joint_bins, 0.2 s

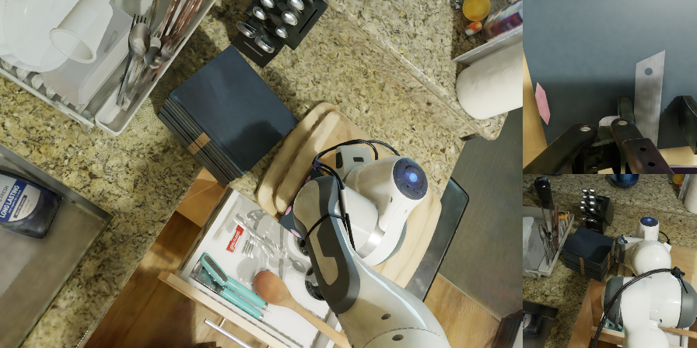R joints -22 24 -1 -112 1 136 -74, 572 -241 56, 0 -1 -100, -76 65 -1, 37. Camera 425 240 1000, 19 -35 -92, 3 -93 36

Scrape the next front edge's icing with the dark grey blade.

128 128 128 128 128 128 128 105
